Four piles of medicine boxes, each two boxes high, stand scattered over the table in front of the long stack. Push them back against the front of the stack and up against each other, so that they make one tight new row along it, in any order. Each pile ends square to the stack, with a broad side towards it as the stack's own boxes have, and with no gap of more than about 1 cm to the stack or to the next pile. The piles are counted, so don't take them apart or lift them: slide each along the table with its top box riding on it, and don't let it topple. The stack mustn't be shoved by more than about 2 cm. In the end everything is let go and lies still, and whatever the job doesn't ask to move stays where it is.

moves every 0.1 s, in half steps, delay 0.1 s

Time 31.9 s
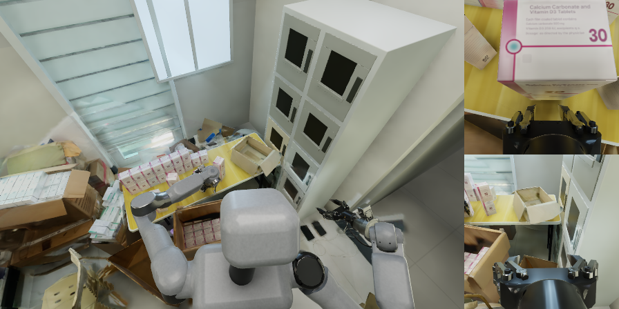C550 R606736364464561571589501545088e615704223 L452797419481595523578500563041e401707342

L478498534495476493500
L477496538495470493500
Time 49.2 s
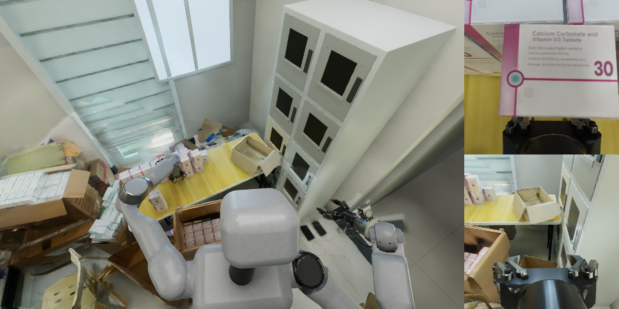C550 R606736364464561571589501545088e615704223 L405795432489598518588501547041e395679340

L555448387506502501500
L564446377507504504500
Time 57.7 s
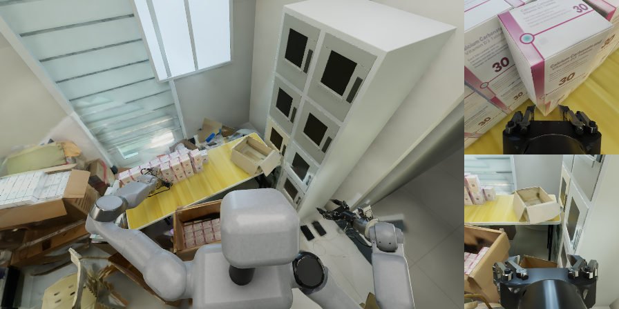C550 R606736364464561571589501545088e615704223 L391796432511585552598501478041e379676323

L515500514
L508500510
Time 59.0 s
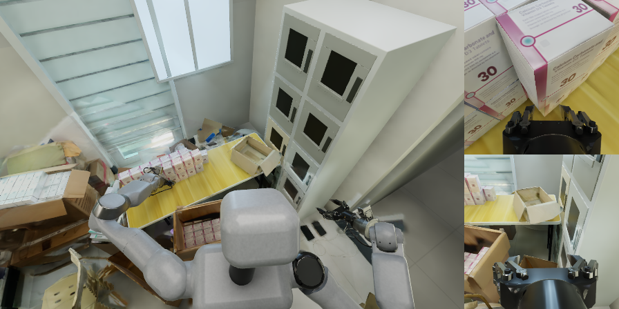C550 R606736364464561571589501545088e615704223 L394796433512585552597500478050e380677324

L492484470498496500516
L504468435500488498523
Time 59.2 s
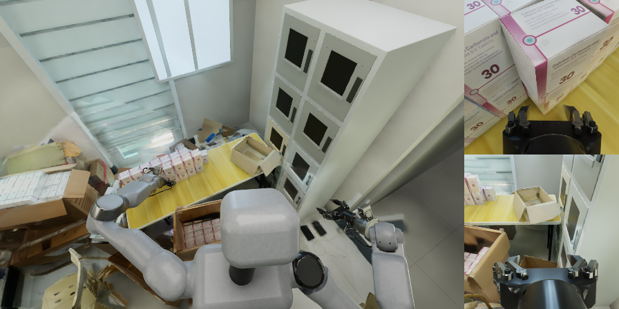C550 R606736364464561571589501545088e615704223 L394795432511585552598500479064e379676322

L514452409502478498515
L529452396505476495514
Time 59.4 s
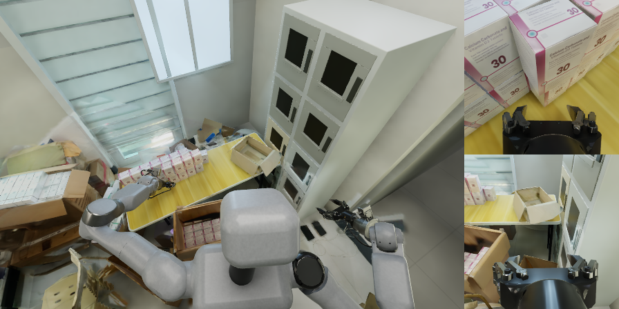C550 R606736364464561571589501545088e615704223 L393791425507584553599501485077e375674315

L538454402509478496507e454514375
L528470426507484497500e469522409
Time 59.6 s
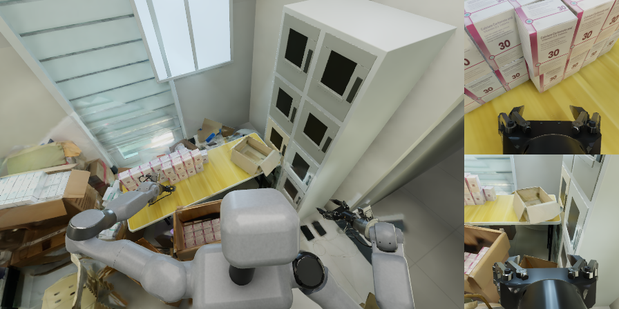C550 R606736364464561571589501545088e615704223 L394787418504583555600500492084e371672306

L527480453504492499500
L513490480
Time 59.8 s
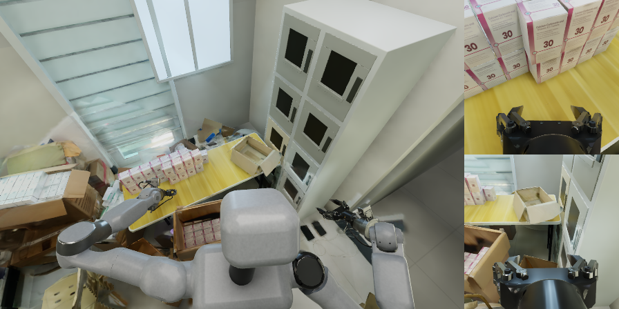C550 R606736364464561571589501545088e615704223 L397783409500582558600500500087e368675295

L504496493
L497500497
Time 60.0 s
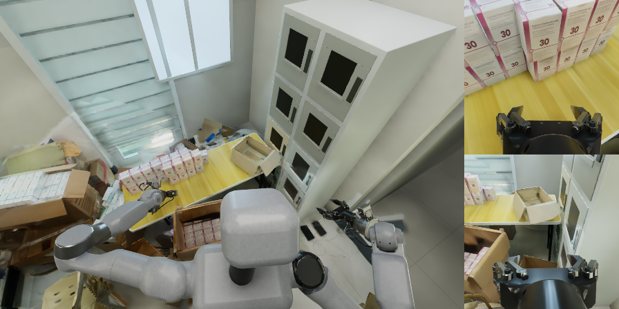C550 R606736364464561571589501545088e615704223 L399783408500581558600500500087e367675293

L497500497
L497500497
L497500497
L497502497
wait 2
L495492511502502500495
L491484523504502501495
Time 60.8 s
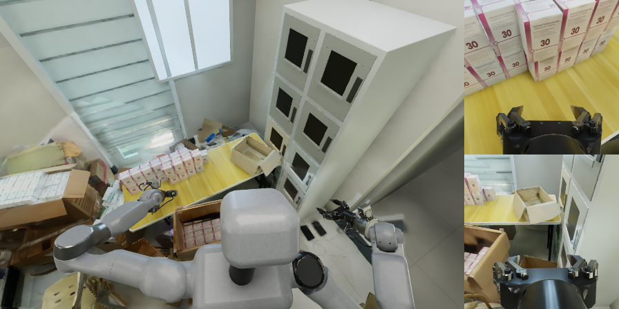C550 R606736364464561571589501545088e615704223 L398782408500581559600500500087e367675293

L481466547508502502482
L478454565510504500484
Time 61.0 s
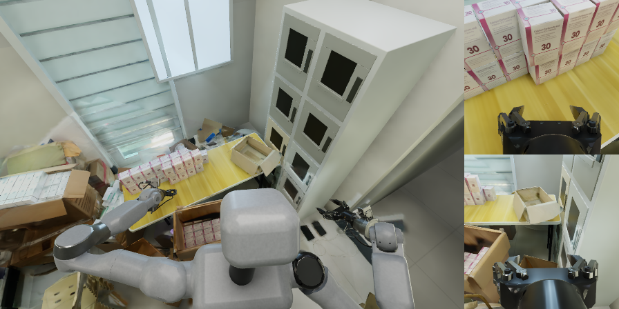C550 R606736364464561571589501545088e615704223 L398781410501580560600500499081e367675294

L473450576512506501480
L471456576512506501488
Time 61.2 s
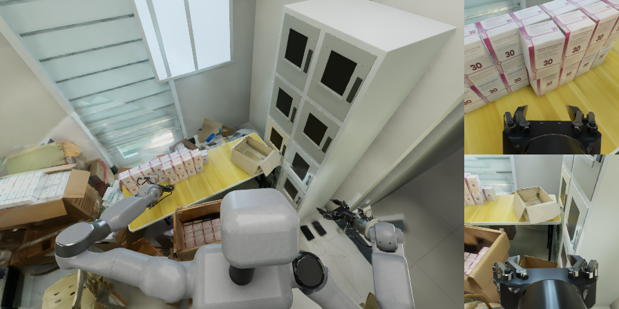C550 R606736364464561571589501545088e615704223 L396776417502578562600499497068e368674296

L478484573512510501493
L482508572512516501500e511518543
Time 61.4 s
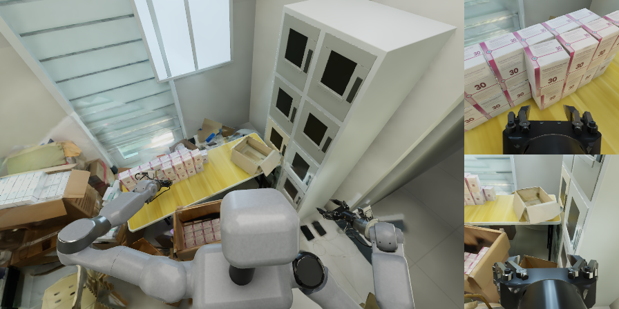C550 R606736364464561571589501545088e615704223 L394773424505575566600499494060e369673299

L496520546506510501500e509520535
L510510529
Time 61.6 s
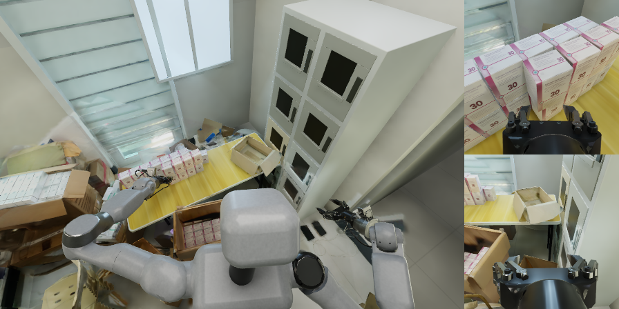C550 R606736364464561571589501545088e615704223 L393774430508573568599500488060e370675303

L526502520502486500500
L525498516502472500500
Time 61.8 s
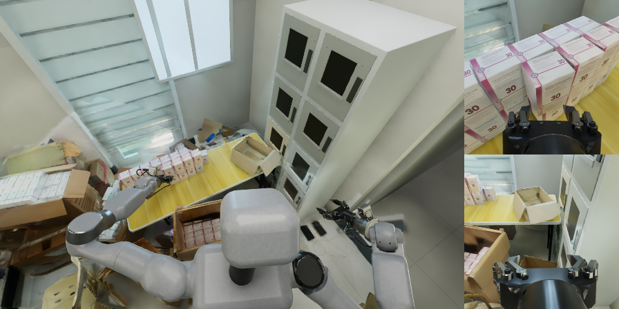C550 R606736364464561571589501545088e615704223 L394774432506572569600501491059e370675305

L526502510500484498500
L520500513
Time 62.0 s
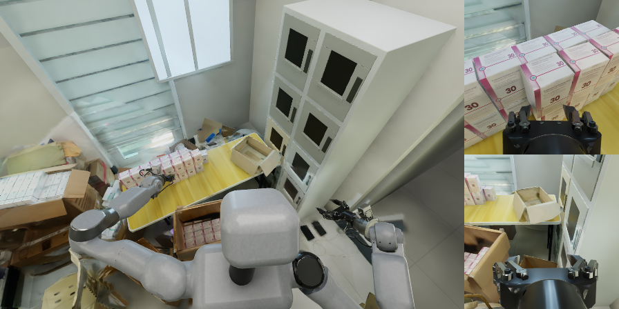C550 R606736364464561571589501545088e615704223 L396774434499572569600501500059e371676307

L502500511
L501500506
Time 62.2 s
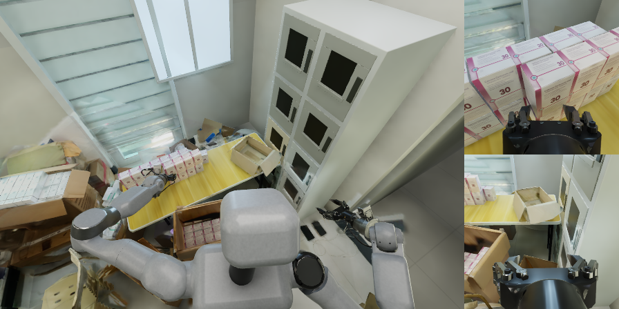C550 R606736364464561571589501545088e615704223 L397775435499572569600500500059e372676309

hold
hold
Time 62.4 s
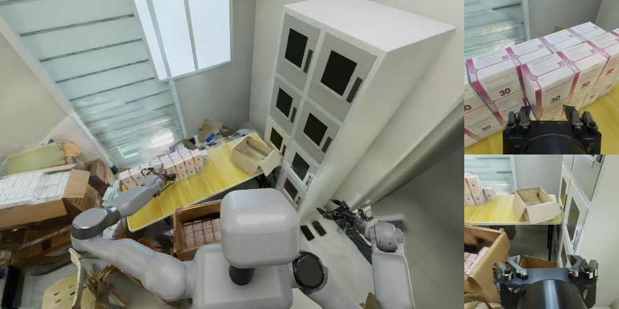C550 R606736364464561571589501545088e615704223 L397775435499572569600500500059e372676309

L496500499500500500512
L493500496500500500512
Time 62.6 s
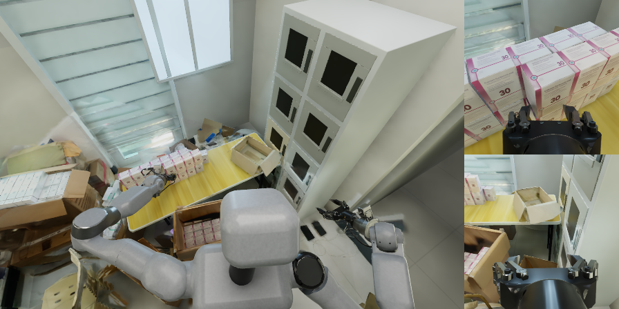C550 R606736364464561571589501545088e615704223 L397775435500572569600500500061e372676309

L492504482498498500522
L494506470498498500516
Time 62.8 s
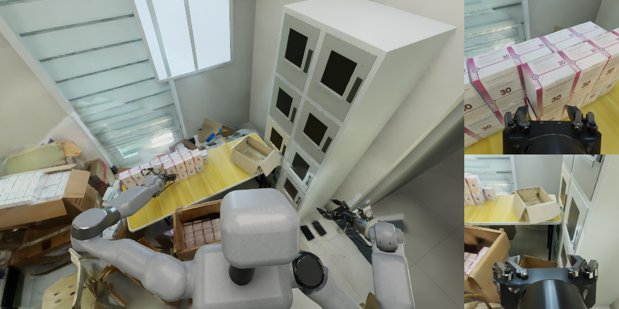C550 R606736364464561571589501545088e615704223 L396775434499572569600500501072e372676308

L511522439487494501514
L521534413475490501506
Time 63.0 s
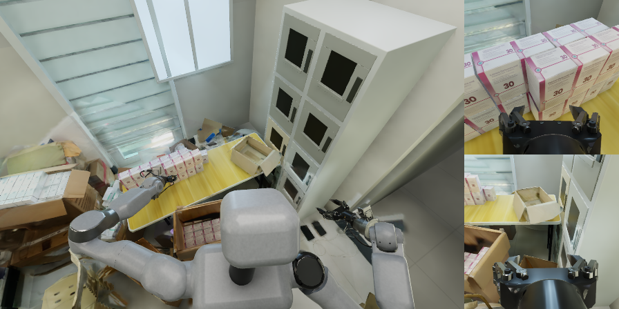C550 R606736364464561571589501545088e615704223 L395776430498574568600501503083e371676306

L539532408480494498500
L535524416488498497500e484518453
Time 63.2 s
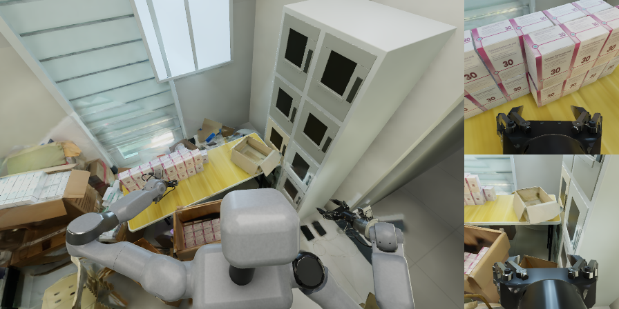C550 R606736364464561571589501545088e615704223 L398779421495579561600501506087e370676303

L527520434495500497500e485522458
L521512460
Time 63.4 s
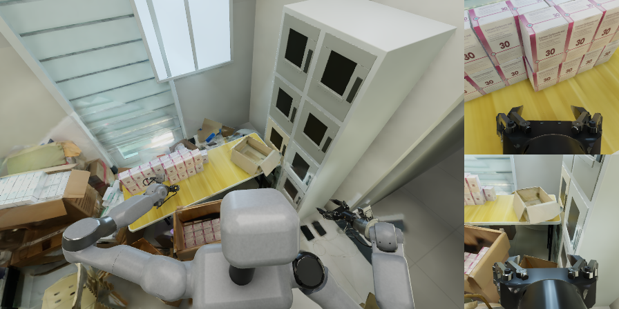C550 R606736364464561571589501545088e615704223 L401782413495581558600501507087e368677299

L510504482
L506502493
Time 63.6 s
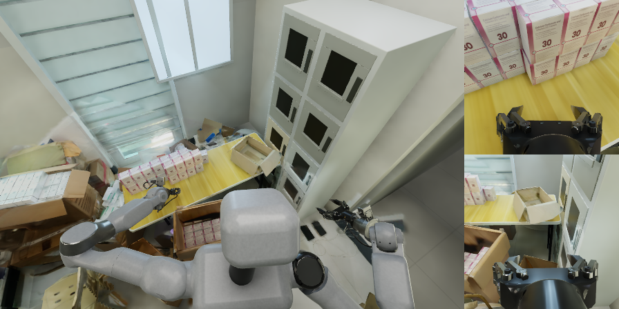C550 R606736364464561571589501545088e615704223 L402783410496581558600500507087e368678297

hold
hold
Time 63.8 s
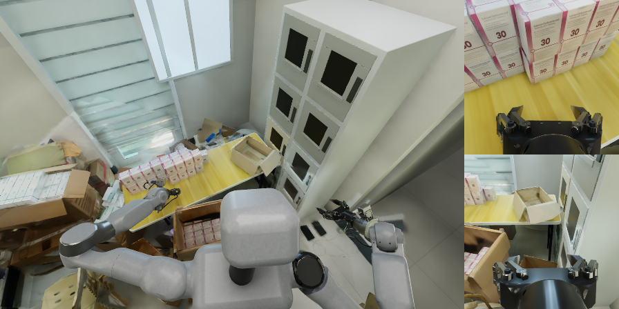C550 R606736364464561571589501545088e615704223 L402783410496581558600500506087e367679297

hold
hold
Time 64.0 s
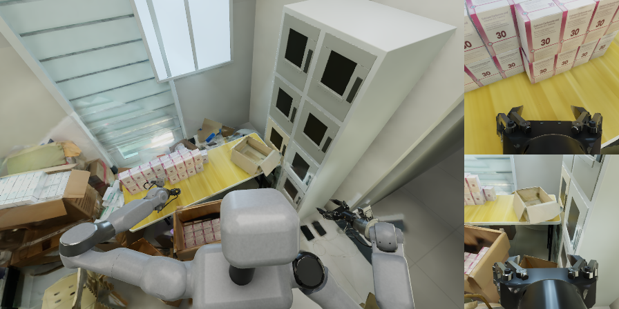C550 R606736364464561571589501545088e615704223 L402783410496581558600500506087e367679297

hold
hold
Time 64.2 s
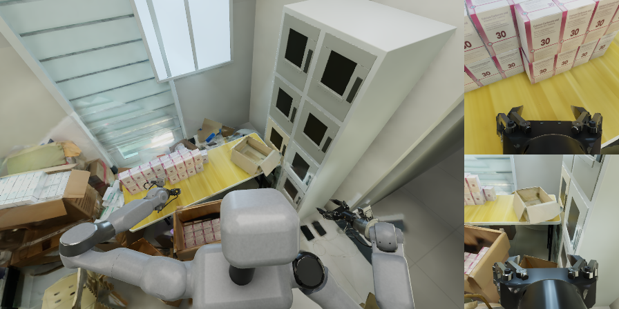C550 R606736364464561571589501545088e615704223 L403783410496581558600500506087e367679297

hold
hold
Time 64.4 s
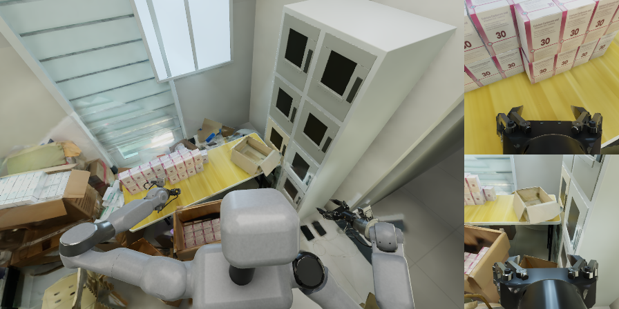C550 R606736364464561571589501545088e615704223 L403783410496581558600500506087e367679297

hold
hold
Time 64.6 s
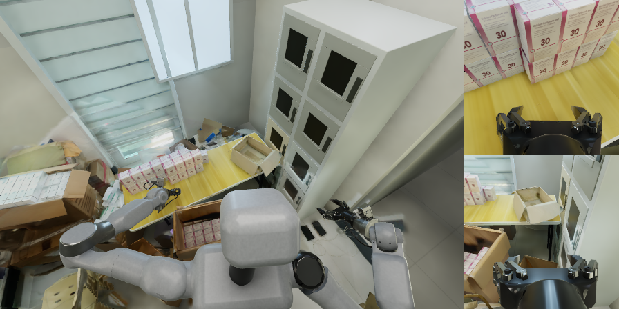C550 R606736364464561571589501545088e615704223 L403783410496581558600500506087e367679297

hold
hold
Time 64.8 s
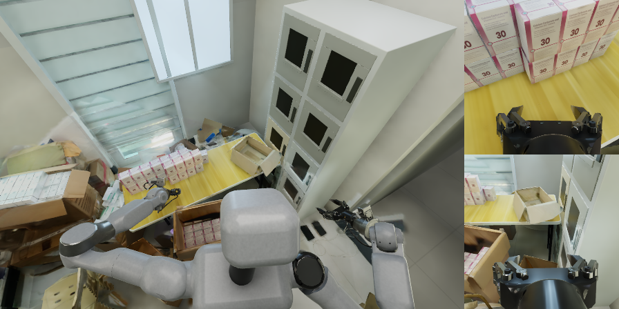C550 R606736364464561571589501545088e615704223 L403783410496581558600500506087e367679297

done
